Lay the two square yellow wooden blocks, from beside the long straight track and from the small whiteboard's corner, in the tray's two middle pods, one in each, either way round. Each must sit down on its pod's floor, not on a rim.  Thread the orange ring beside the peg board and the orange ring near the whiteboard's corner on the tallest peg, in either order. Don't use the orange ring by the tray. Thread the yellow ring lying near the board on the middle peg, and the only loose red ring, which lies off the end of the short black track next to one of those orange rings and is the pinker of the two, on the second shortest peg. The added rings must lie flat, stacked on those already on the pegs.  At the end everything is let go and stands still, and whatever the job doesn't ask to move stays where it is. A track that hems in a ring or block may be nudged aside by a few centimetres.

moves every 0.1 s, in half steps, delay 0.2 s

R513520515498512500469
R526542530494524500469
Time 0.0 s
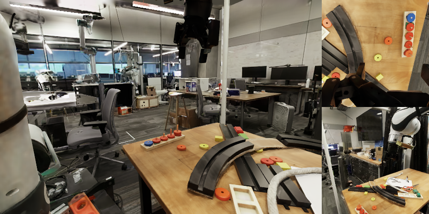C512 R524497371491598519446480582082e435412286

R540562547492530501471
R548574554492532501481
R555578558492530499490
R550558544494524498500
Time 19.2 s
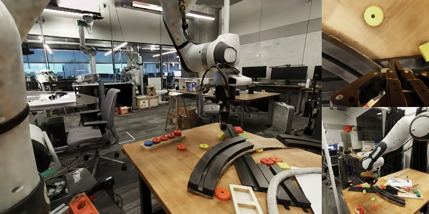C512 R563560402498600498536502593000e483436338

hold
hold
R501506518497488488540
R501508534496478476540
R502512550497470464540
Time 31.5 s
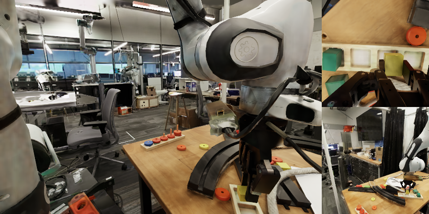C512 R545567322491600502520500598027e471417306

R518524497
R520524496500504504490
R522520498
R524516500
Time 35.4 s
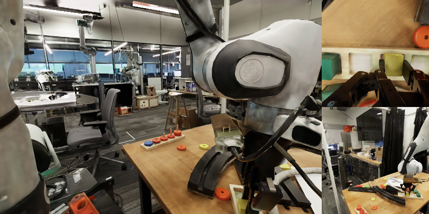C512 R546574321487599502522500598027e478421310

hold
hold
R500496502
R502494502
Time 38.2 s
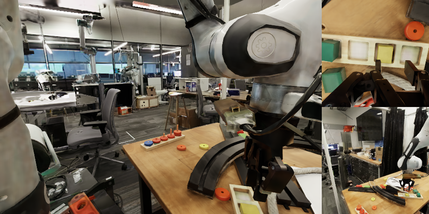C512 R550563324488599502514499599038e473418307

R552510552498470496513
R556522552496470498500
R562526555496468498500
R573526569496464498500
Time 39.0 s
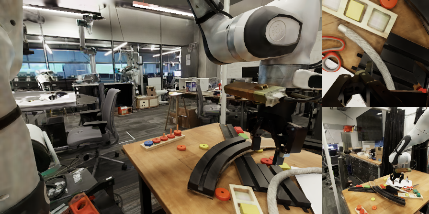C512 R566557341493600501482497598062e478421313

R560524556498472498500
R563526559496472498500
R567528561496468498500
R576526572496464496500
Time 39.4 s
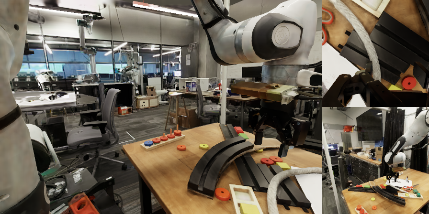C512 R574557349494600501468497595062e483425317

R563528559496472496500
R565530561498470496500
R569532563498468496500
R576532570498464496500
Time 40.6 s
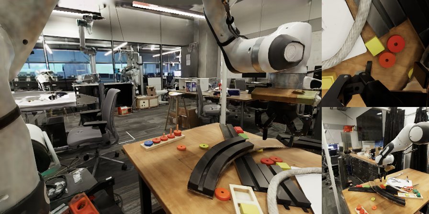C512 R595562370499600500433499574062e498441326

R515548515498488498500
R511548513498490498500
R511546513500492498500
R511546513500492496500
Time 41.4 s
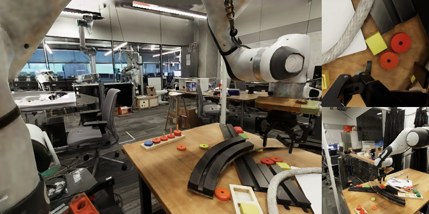C512 R596569372498600499428499569062e502446328

R515530515502496494500
R513528515502496494500
R513528515502496494500
R511526513
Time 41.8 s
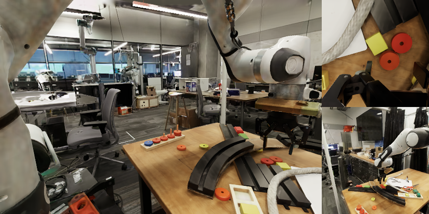C512 R597570372498600499428499569062e502447328

R509520509
R506510504
R504502502
R502496500
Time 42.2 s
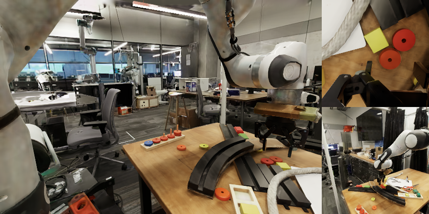C512 R598573374500600500426500568062e503449329

R500494498
R498496498
R496496498
R494498498
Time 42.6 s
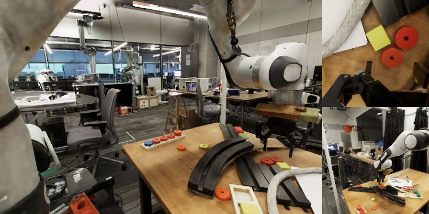C512 R599573374501600500426500568062e504450329

R494498498
R494498498
R496498498
R496498498
R494498498
R494498498
R494504498
R494510498
R494516498
R496520498
R498518498
R500522500
R502524502
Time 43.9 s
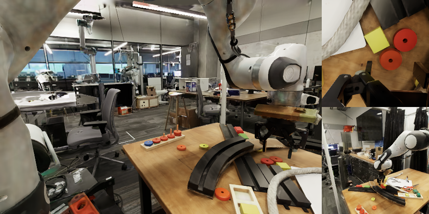C512 R598574374500600500426500568062e504450329

R504522502
R506518504
R508514503
R510512503
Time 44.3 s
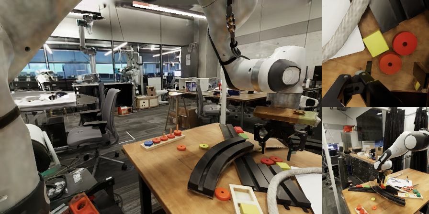C512 R597576373499600499426500568062e504450329

R510510503
R510510505
R508510503
R506508504
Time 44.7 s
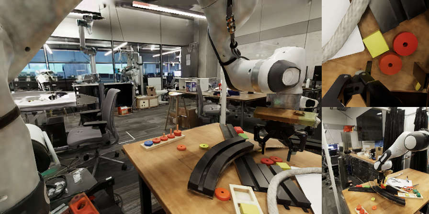C512 R597576373499600499426500568062e504451329

R504504502
R504502502
R504498502
R502498502
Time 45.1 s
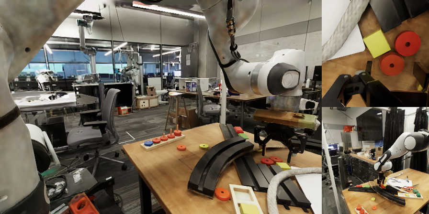C512 R598578373500600500426500568062e505451330

hold
hold
hold
hold
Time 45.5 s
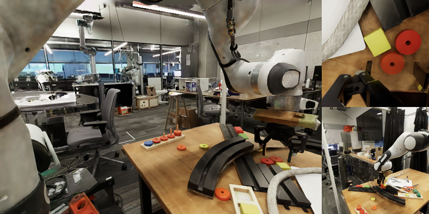C512 R598578374500600500426500568062e505451330

R500502500
R500504500
R500504500500500502460
R500504500500500502460
R498502500500500500460
R498500500500500500460
R498498500500500500460
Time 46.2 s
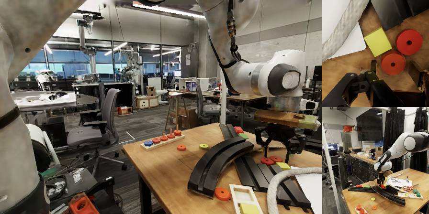C512 R598578374500600500426500568045e505452330

R498498500500500500462
R498498500500500500462
R498498500500500500462
hold
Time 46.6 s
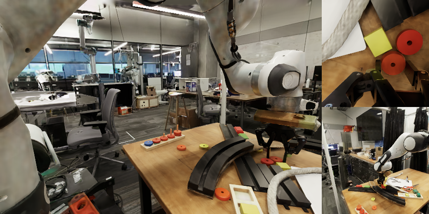C512 R598578374500600500426500568037e505452330

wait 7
R498470500
R498442500
R486402507500502502490
R471370512
R442386525498504504490
R419414536496506504490
R401448542496508504490
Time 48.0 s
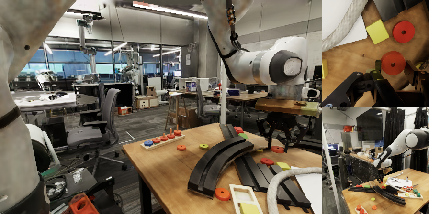C512 R599567376502600501426501568037e502447329

R393476542494508504490
R393488538494506504490
R398492536494506502490
R427492520496506500490
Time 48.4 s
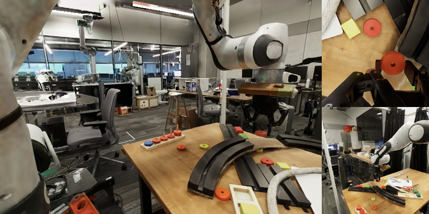C512 R588558385500600502428499569037e495440330

R431490521496506498490
R432490525498506496490
R422490532498506496490
R438492525
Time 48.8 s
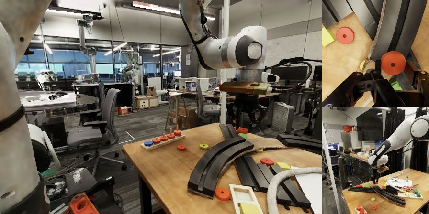C512 R577558392498600500429499571037e490436332

R434490527
R432490529498504496490
R424490534498506496490
R440490525498504496490
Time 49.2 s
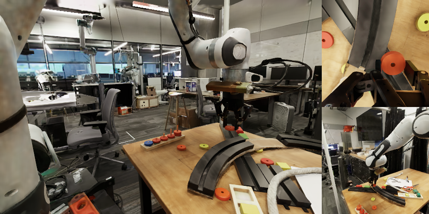C512 R567557398498600500430499572037e486434333

R436490527498504496490
R434490529498506496490
R426490534498506496490
R442492525498504496490
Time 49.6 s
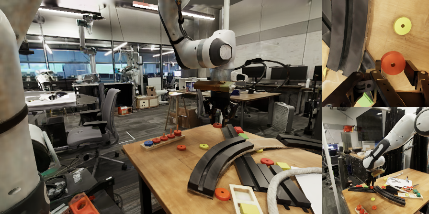C512 R557557405498600500431499573037e482432334

R438492527498504496490
R436492529500506496490
R428490536500506496490
R444492524500504496490
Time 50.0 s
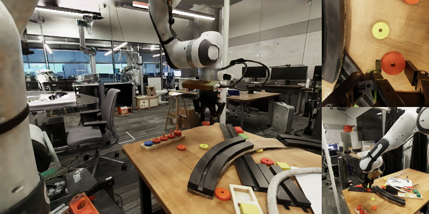C512 R548556411498600500433499574037e478431336

R440490527498504496490
R438490529498506496490
R429490538498506496490
R444492526498504496490
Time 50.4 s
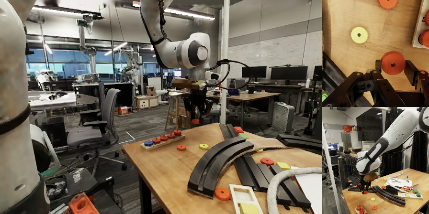C512 R538556418498600500434498575037e475430337

R444496524498504496490
R451500520498506496490
R453502518498506496490
R457502517498504496490
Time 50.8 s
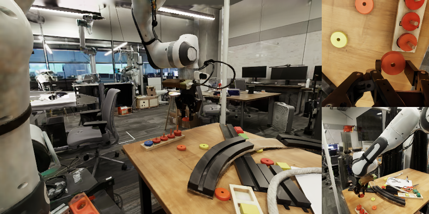C512 R529555425498600500435499576037e472430339

R465502515
R477508508
R486514503
R492520499
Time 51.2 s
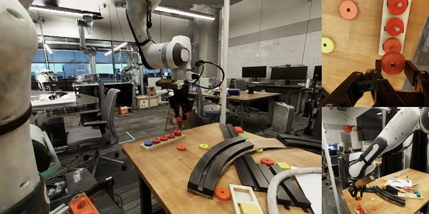C512 R522556428498600500436499577037e470430340

R494524500
R494526502
R494526504
R496524504
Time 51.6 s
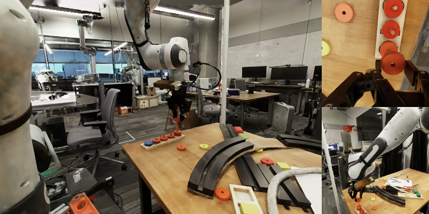C512 R520557429498600500436499577037e470430341

R498520502
R502514500
R504510500
R504508500
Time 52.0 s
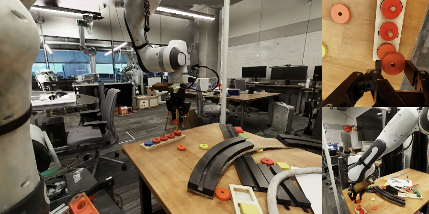C512 R519559430498600500436499577037e470431342

R504508500
R504508500
R502508498
R500506498
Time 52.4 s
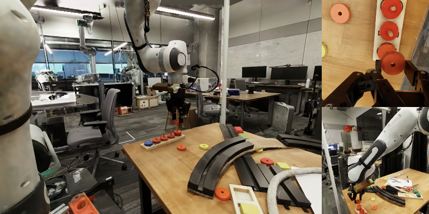C512 R520559430499600500436500577037e470431342

hold
hold
hold
hold
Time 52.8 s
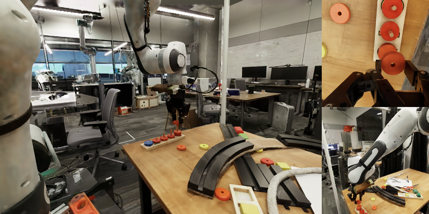C512 R520560430500600499436500577037e470431342

R504500498
R504502496
R504502496
R504502498
R504502498
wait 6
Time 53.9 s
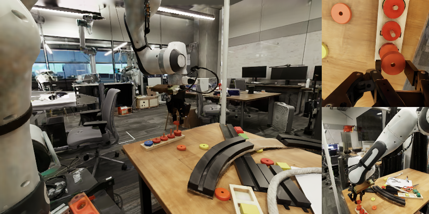C512 R520561429500600499437501577037e470431342

hold
hold
R500502502
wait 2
R500502502
hold
R500502502
hold
R500502502
hold
R500502500
R500502500
R500502500
R500504500
R500504500
R500506500
R500508500
R500506500
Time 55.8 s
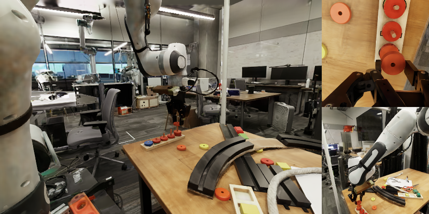C512 R520562429500600499436501577037e470432343

hold
hold
hold
hold
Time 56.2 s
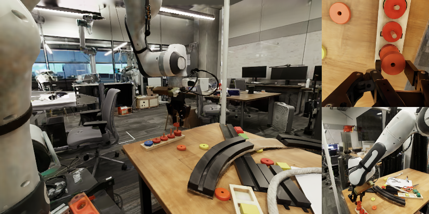C512 R520563429500600499436501577037e470432343

R500508500
R500518500
R500518500
R500522500
R500520500
R500520500
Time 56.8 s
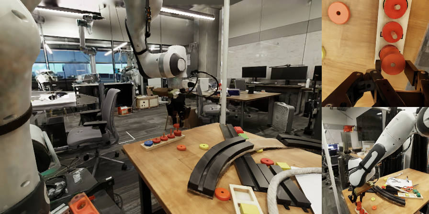C512 R520565429500600499436501577037e471433344

R500518500
R500518500
R500518500
R500512502500502500514
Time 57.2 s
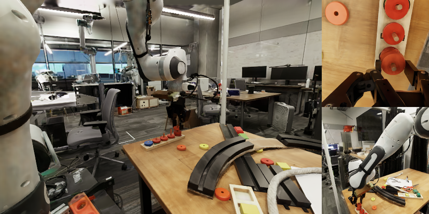C512 R520568429500600499436501577037e471434345

R500508502500502500510
R500504502500502500510
R502500502500502500505
hold
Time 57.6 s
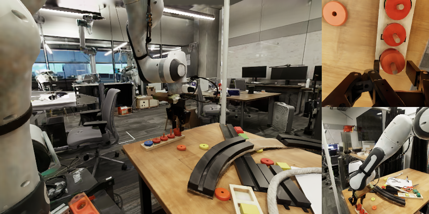C512 R520569429500600499436500577045e472435346

hold
R500474502
R500448500
R509414485
R516386467
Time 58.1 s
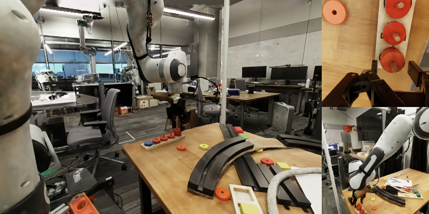C512 R520569430500600500436500577047e472435345

R529406438496504502515
R538436417496502502515
R541472407496502504512
R540500399496502506500
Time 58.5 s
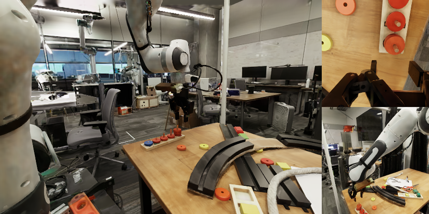C512 R525557429502600501437501578054e470431341

R539514401496500506500
R537514409
R536522417
R534530421
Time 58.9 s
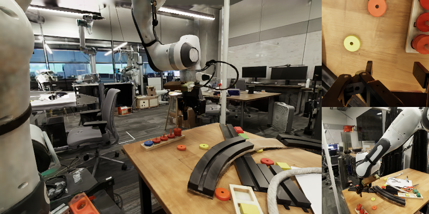C512 R535558417502600499438502579061e472429337

R531536427504502504500
R522548442
R513556459
R506560473
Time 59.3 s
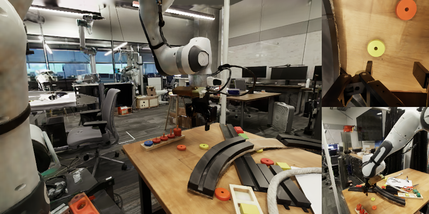C512 R542562406501600498439502579061e475429335

R501556482
R499542488
R497534490
R497526492
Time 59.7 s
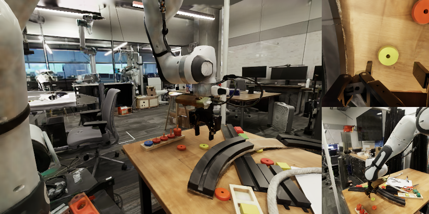C512 R544570402501600498439502579061e478431336

R498522494
R498520496
R496520496
R498520496
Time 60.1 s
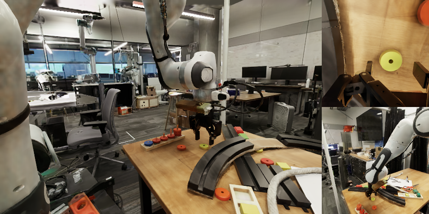C512 R544574401501600498439502579061e480433338

R498520496
R498514498
R498508498
hold
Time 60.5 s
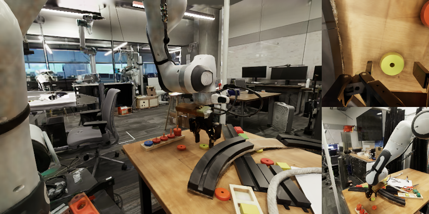C512 R544577401501600498439502579061e480435339

hold
hold
R498500500502502504460
R498500500502502502460
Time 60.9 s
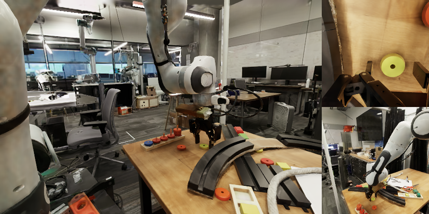C512 R544578401501600498439502579061e481435339

R496500500502500502460
R496500500500500502460
R496500500500500502460
R496500500500500500463
